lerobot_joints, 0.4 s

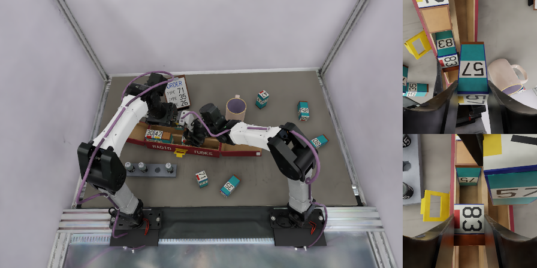R joints 46 112 73 3 -28 -22, 310 111 94, 15 84 -52, 99 -17 2, 36. L joints -18 97 91 -68 1 -99, 342 152 185, 25 -9 -96, 95 -16 26, 35. Camera -157 10 965, 49 4 -87, 0 -100 -5
{"right_j1.pos": 46.0, "right_j2.pos": 112.2, "right_j3.pos": 72.8, "right_j4.pos": 3.3, "right_j5.pos": -27.8, "right_j6.pos": -21.8, "right_grip.pos": 39, "left_j1.pos": -18.3, "left_j2.pos": 96.5, "left_j3.pos": 90.7, "left_j4.pos": -68.4, "left_j5.pos": 0.6, "left_j6.pos": -98.9, "left_grip.pos": 39}

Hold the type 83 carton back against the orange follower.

{"right_j1.pos": 44.8, "right_j2.pos": 110.7, "right_j3.pos": 72.4, "right_j4.pos": -2.3, "right_j5.pos": -28.4, "right_j6.pos": -23.2, "right_grip.pos": 27, "left_j1.pos": -18.6, "left_j2.pos": 95.4, "left_j3.pos": 90.2, "left_j4.pos": -69.0, "left_j5.pos": 0.0, "left_j6.pos": -100.0, "left_grip.pos": 26}
